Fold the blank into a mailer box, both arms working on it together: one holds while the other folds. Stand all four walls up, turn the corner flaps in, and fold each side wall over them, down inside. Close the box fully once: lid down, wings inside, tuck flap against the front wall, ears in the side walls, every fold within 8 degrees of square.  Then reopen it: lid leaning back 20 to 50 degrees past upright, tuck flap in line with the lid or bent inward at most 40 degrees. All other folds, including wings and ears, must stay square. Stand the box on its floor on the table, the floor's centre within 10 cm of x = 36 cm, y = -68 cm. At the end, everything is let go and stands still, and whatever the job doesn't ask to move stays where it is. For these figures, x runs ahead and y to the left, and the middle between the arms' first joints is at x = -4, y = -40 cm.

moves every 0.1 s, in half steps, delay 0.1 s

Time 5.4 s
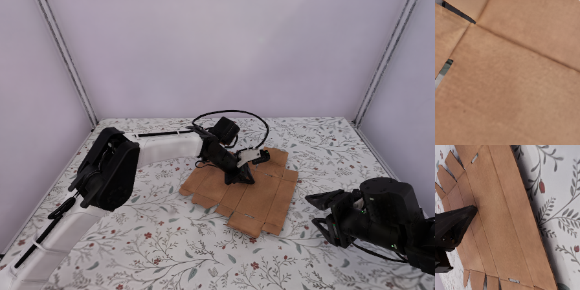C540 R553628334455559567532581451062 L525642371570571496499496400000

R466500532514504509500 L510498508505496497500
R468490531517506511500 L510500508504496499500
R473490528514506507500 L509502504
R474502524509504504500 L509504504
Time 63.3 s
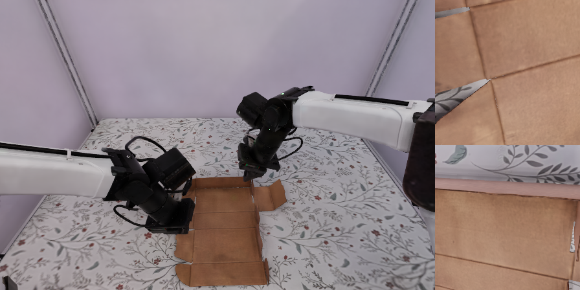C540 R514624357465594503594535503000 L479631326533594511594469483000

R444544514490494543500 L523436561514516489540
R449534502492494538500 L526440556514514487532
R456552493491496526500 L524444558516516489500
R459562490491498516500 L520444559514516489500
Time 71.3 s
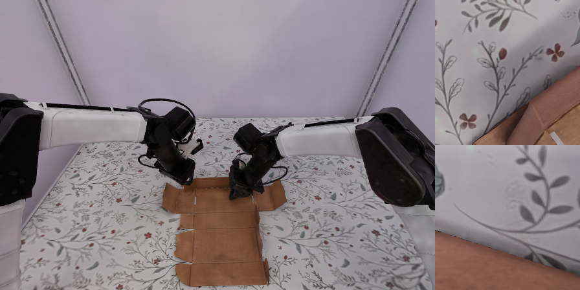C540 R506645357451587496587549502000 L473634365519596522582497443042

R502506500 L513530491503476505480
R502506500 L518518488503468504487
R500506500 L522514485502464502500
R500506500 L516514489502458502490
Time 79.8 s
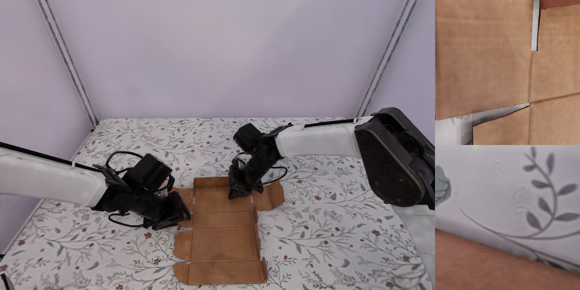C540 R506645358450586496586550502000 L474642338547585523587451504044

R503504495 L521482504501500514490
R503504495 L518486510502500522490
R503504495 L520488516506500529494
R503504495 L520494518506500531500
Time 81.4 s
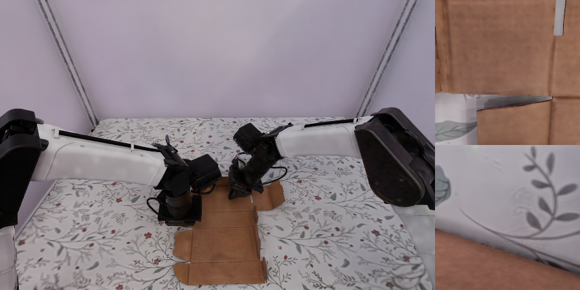C540 R506645358450586496586550502000 L473642336494598518600505503023

R503504495 L550490524511500483492
R503504495 L556490525510502480500
R503504495 L556490525510502480500
R503504495 L556490525510502480500
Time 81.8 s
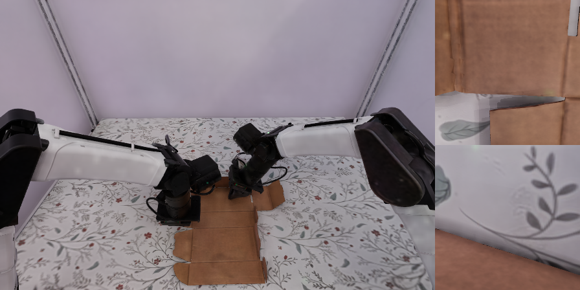C540 R506645358450586496586550502000 L472642336492598518600508503013

R503504495 L556490525510502480488
R503504495 L554490526510502478488
R503504495 L558490525511502475495
R503504495 L534494517509502484500
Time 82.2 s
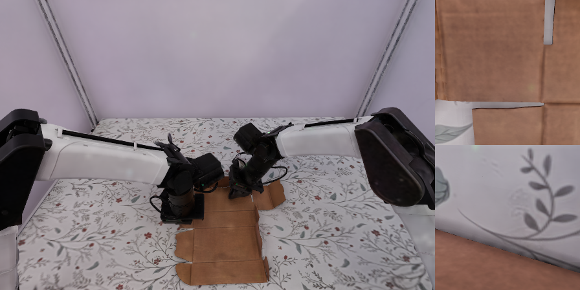C540 R506645358450586496586550502000 L479641339501598522600498502000

R503504493 L501504504
R503504493 L485506497
R503504495 L480508492498498509500
R503504493 L478508492496498509500
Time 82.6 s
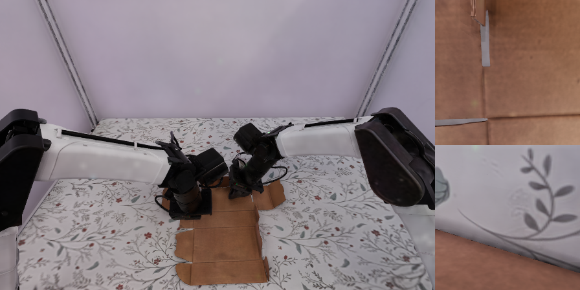C540 R506645358450586496586550502000 L482640340506597524600494502000

R503504493 L478508492496498509500
R503504493 L478508492496498509500
R503504493 L482506493497500507500
R503504493 L487506495
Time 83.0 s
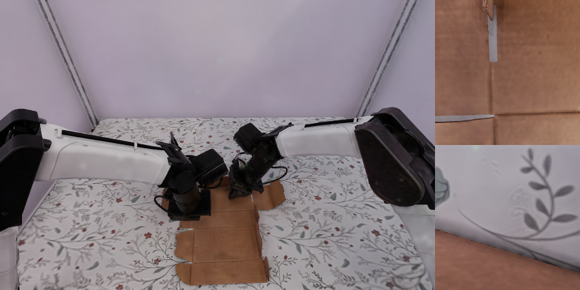C540 R506645358450586496586550502000 L481641339503597522600496502000

R503504493 L494502499
R503504495
R503504495 L501496504
R503504493 L503496504
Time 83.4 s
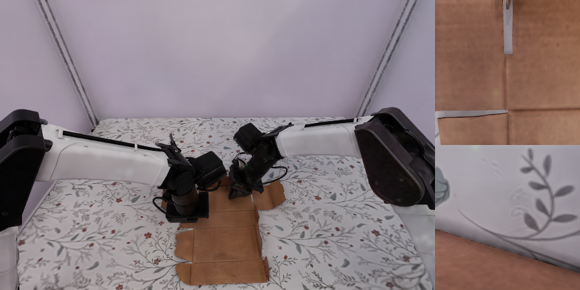C540 R506645358450586496586550502000 L480642338502598522600498502000

R503504493 L503496504
R503504493 L503496504
R503504495 L503496504
R503504493 L502496502
R503504495 L504498501
R503504493 L504498501
R503504493 L502498502
R503504493 L503496504
R503504495 L502498502
R503504493 L504498501
R503504495 L502498502
R503504495 L502498502
R503504493 L502498502
R503504493 L502498502
R503504495 L502498502
R503504495 L501474484499500484500
R503506495 L499452464497500468500
R503506495 L498452462497500468500
R503506495 L506446448497500458540
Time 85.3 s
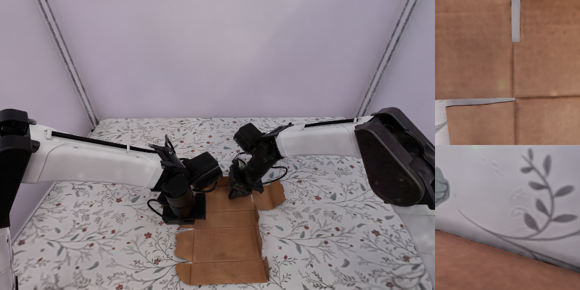C540 R506645358450586496586550502000 L478639336506597522600493502000

R503508495 L514456438496498452540
R501508496 L509482443492498463534
R503508495 L511482432492498461506
R503510493 L520478429495498456500
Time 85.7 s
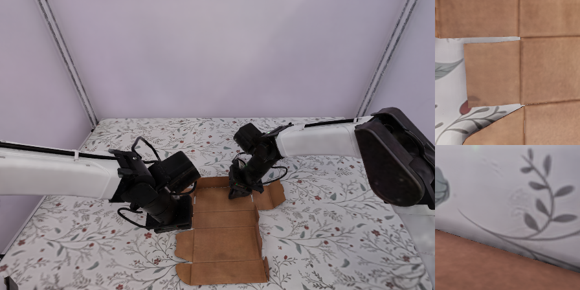C540 R506645358450586496586550502000 L476633328522595522597477502043

R503510495 L513488436495498464500
R503510495 L514480430494500458500
R503510493 L522476430496500452500
R503510493 L516486440494500462500
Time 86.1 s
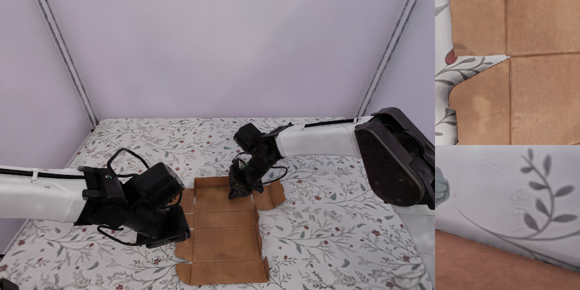C540 R506645358450586496586550502000 L475631319537590522592462503044

R503510493 L512498440494502462500
R503510493 L515508456494502462500
R503510493 L503524456493502467500
R503510495 L506524468493502477500
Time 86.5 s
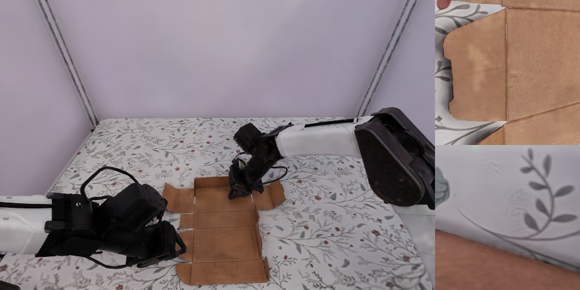C540 R506645358450586496586550502000 L472635309550584521586449503044

R503510495 L517514484496502482500
R503510493 L519514492498502488500
R503510493 L513518491497504495500
R503510493 L506524489495502497500
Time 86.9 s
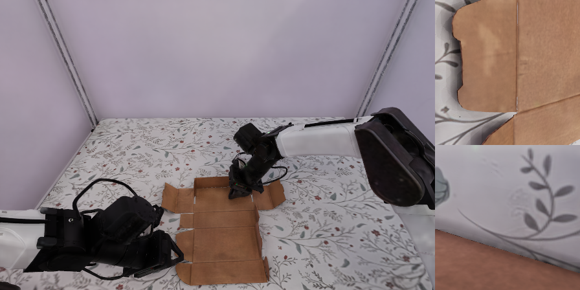C540 R506645358450586496586550502000 L473636308554581521583444502044

R503510493 L506526489496502499500
R503510493 L506524489496502499500
R503510493 L506526489494502499500
R503510493 L504526489494502499500
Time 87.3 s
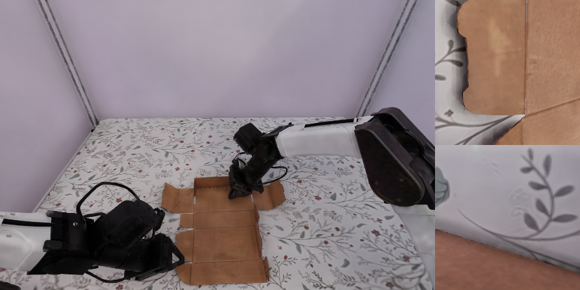C540 R506645358450586496586550502000 L473638308554582521583445502044

R503510493 L502526489494502499500
R503510495 L500522490494502499500
R503510495 L502516491
R503508493 L502510491
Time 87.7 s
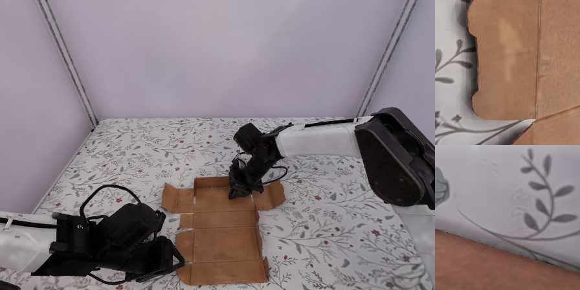C540 R506645358450586496586550502000 L473640307553582520584445502044

R503510493 L502510491
R503510493 L502510491
R503510495 L502510489
R503508493 L502510491
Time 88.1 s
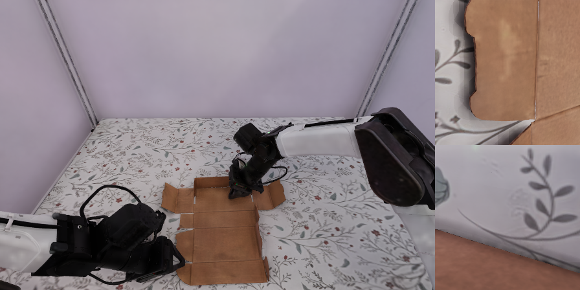C540 R506645358450586496586550502000 L473641307554582520583445502044

R503510493 L501506494
R503510493 L501502496
R503510493
R503510493
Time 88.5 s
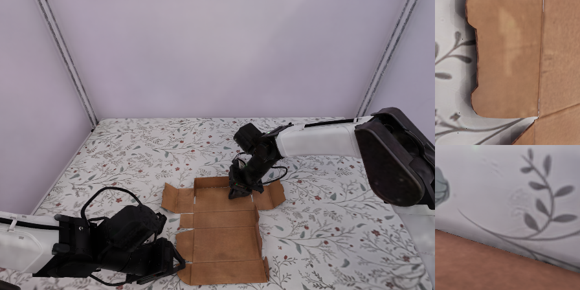C540 R506645358450586496586550502000 L473641307554582518583444503044

R503510495
R503510493 L506502501
R503510493 L513500502
R503510493 L518500500
R503510495 L522502499
R503510493 L522502499499498504500
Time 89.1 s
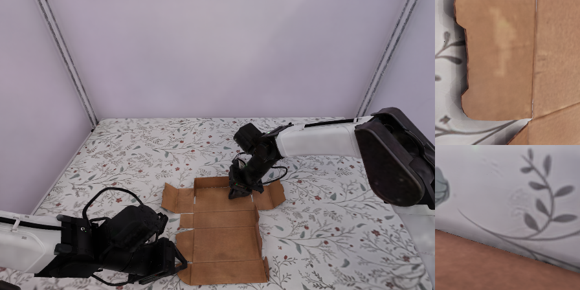C540 R506645358450586496586550502000 L475641306556581518582443503044

R503510495 L520502500499498506500
R503510493 L510494500498498511500
R503508495 L502486500499496515500
R503508495 L492490502500496531490
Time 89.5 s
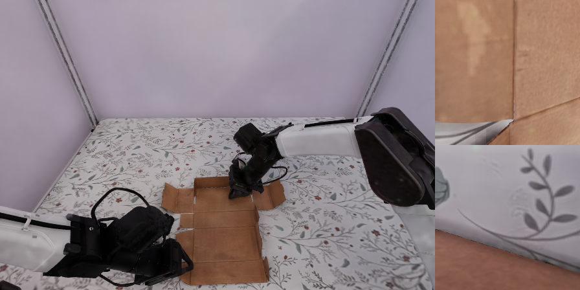C540 R506645358450586496586550502000 L478641305554582516583445504044

R503510493 L489494504501496543490
R503510493 L491496506502498551493
R503510493 L485504505501496555500
R503510493 L476508503501496557490
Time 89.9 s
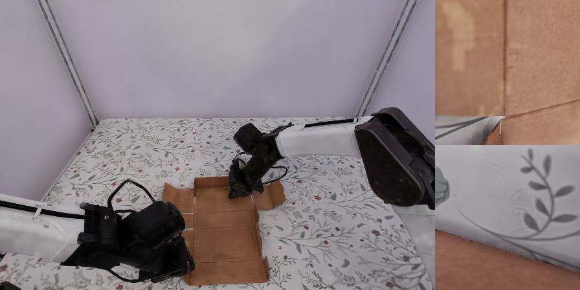C540 R506645358450586496586550502000 L480640306542589516590457504035

R503510495 L474506503501496557490
R503510493 L475502505503498555493
R503510493 L475500505503498555500
R503510495 L476498505504498550500
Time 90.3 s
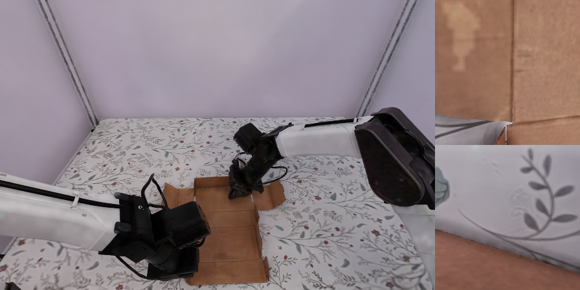C540 R506645358450586496586550502000 L480642306521597514598478504025

R503510493 L480498504503498546500
R503510493 L481494506504498538500
R503510493 L487490507505498525500
R503510495 L489488508505500515500
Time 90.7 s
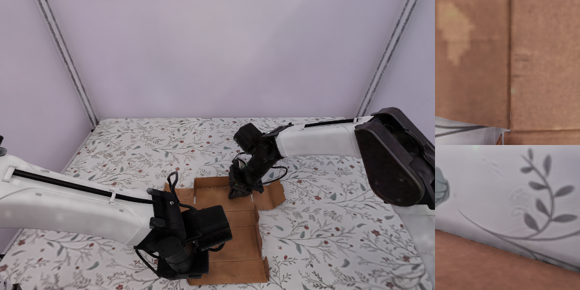C540 R506645358450586496586550502000 L482643306504599514600495504025

R503508493 L491486506506500509500
R503510493 L493488506506500507500
R503510493 L493488507506500507500
R503510493 L493488507506500507488
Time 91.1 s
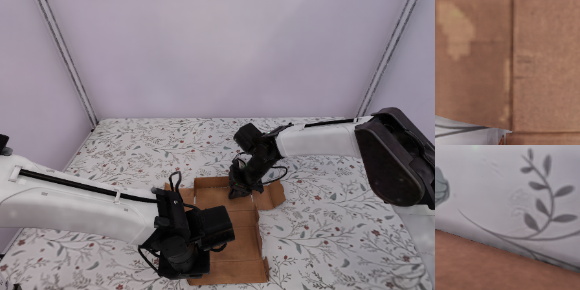C540 R506645358450586496586550502000 L481643306503599514600496504025

R503508493 L493488507506500507488
R503510493 L493488507506500507492
R503510495 L495488505505500505500
R503510493 L495492503
